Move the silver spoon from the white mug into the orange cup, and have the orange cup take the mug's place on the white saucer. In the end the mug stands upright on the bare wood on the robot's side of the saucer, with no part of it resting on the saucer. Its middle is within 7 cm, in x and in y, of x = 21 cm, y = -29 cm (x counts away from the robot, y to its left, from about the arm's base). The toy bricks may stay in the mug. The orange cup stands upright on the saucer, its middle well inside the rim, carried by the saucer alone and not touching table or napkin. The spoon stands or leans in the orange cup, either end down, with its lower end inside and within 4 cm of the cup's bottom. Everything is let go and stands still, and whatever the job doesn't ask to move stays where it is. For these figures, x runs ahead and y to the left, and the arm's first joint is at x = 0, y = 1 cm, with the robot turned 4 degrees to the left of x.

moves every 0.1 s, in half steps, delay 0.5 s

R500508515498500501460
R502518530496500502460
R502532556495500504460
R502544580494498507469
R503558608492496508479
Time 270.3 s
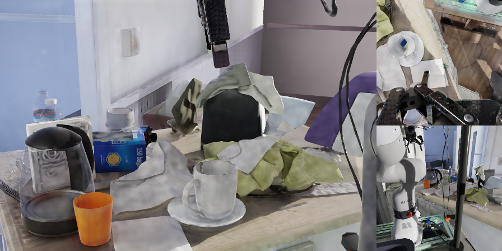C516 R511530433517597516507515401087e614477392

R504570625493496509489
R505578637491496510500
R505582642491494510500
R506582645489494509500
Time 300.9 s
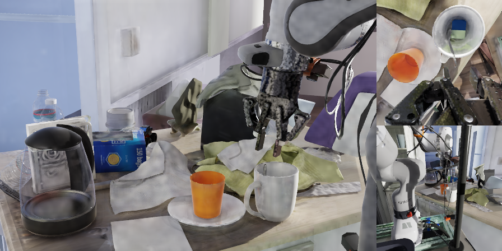C516 R539582480489599508580514441035e626486390

R498522505
R494538507
R491548510
R488552512
R486550513
R485540511
R485532511e486488534
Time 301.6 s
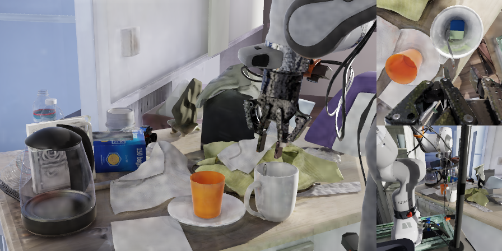C516 R540584479490599507580512441035e625485391

R487520510e495494528
R486510508
R486504508
R486500508
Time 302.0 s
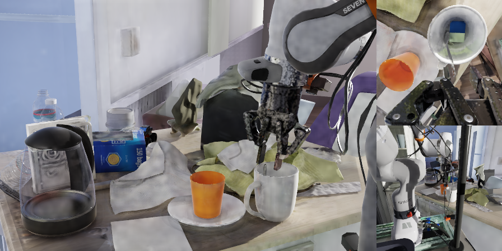C516 R540591480490599507579512441035e622482393

R486500508
R486500508
R488500507
R492500506
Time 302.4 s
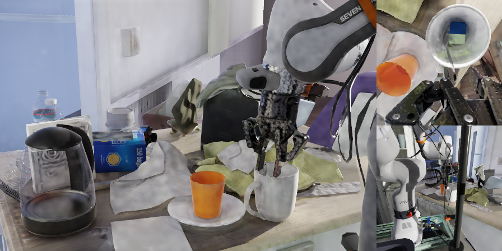C516 R540593480491599507580511441035e621481396

R496500506
R500500504
R502498506
R502498504
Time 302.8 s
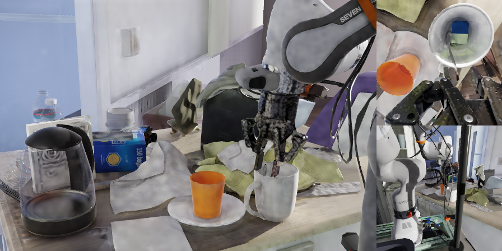C516 R539593480489599508580513441035e621481396

hold
hold
hold
hold
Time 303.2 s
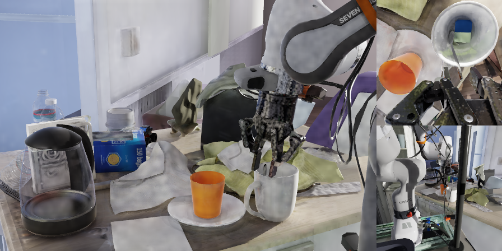C516 R538593481489599508579513441035e621481397

R502500499500500500465
R502500499500500500465
R502500499500500500469
R502500499500500500479
R502500499500500500490
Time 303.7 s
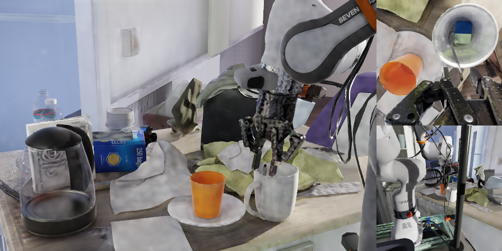C516 R538593481489599508579513441035e621481397

hold
hold
hold
hold
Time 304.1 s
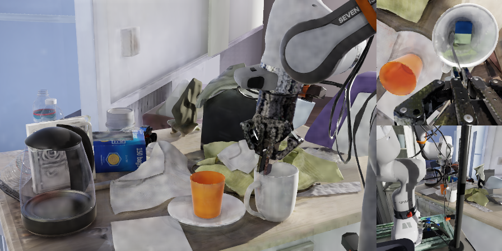C516 R538593481489599508579513441003e621481397

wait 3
R502482499
R502464499
R502430499
R500402496
R499368492496502500497
R499346487494502501497
R471346489490504498497
R443354490489504496497
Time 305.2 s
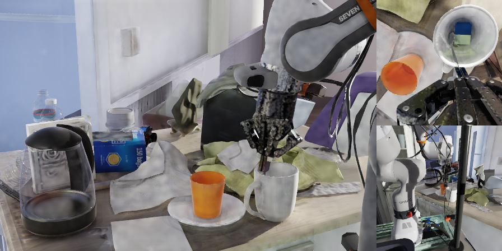C516 R538591482490599509580513441003e622482396

R393402494486502493497
R355446497484502487497
R338486502484504483497
R338508509484504479497
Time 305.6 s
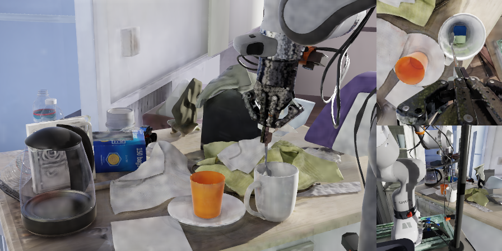C516 R539572483492599509579512440003e625484394

R367532514488504481497e334424580
R391548519493504488497e353444559
R429554517495504493497
R459550511495504498497
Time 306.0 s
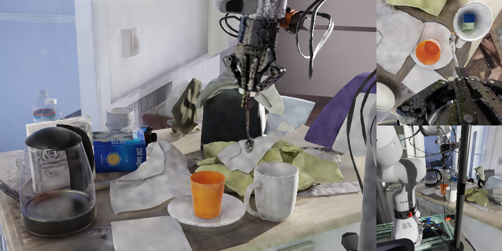C516 R523559482492600505578510439003e619480400

R476530506496504502497
R482512499495502504497
R482502495495502504497
R482498493495500504497
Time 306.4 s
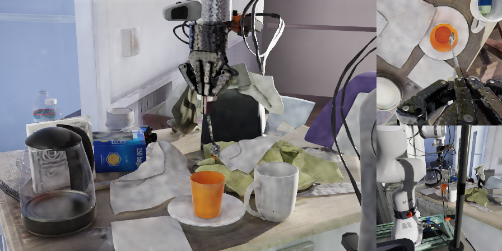C516 R506565484500600502578501438003e601471410

R482498493495500504497
R482498493495500504497
R484500494
R490500498
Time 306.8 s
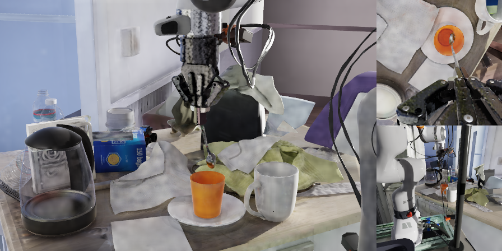C516 R506569485502600502578500437003e595470412

R494502501
hold
hold
hold
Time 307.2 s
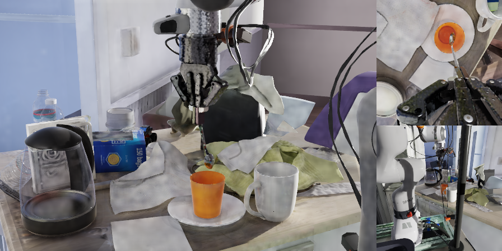C516 R504568484501600501577500436003e595470412

hold
hold
hold
R502510499
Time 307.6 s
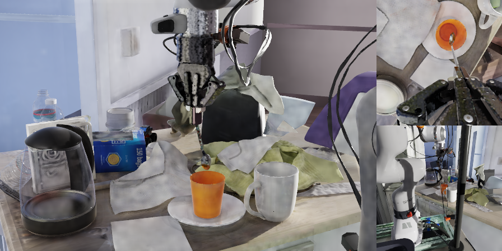C516 R503568484501600500577500436003e594469413

R502522499
R502540499
R500556496
R501572493
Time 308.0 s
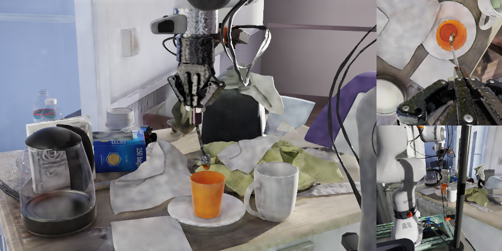C516 R503569484501600500578500437003e593469413

R501582491
R501584491
R501582493
R501570493
R501562493
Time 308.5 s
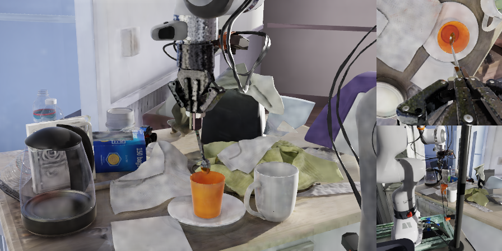C516 R503574485500600500577500437003e591469413

R501546493
R502536490
R502524490
R502516488
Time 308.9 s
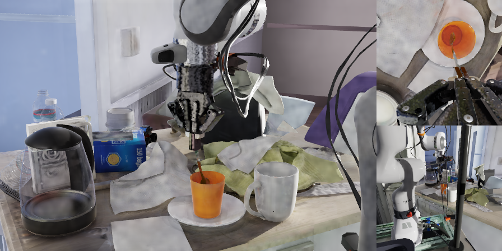C516 R503585485500600500577500437003e585468415

R502512488
R502508488
R503508488
R502508488
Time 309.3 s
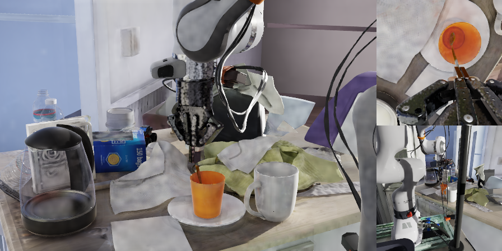C516 R503590486501600501577500437003e581467415

R502504490
R501500493
R500498496
R499496498
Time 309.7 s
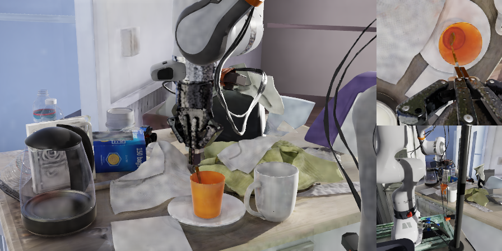C516 R503591486501600501577500437003e580467415

R499496498
hold
hold
hold
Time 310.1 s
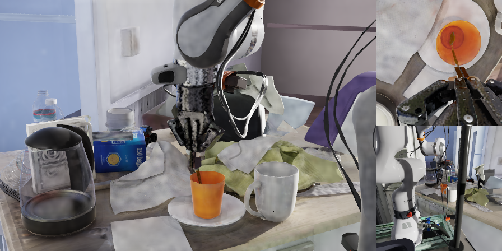C516 R503592485501600500578499437003e580467416

hold
R503500501500500500540
R503500501500500500540
R501498502500500500540
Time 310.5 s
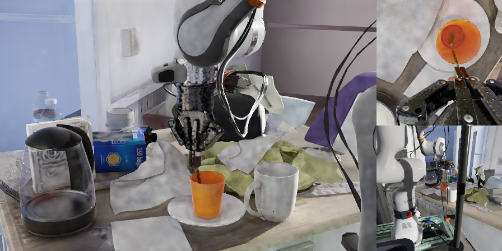C516 R503591484500600500578500437003e581467416

R501496502500500500540
R501482502500500500540
R501468502500500500540
R503438501500500500540
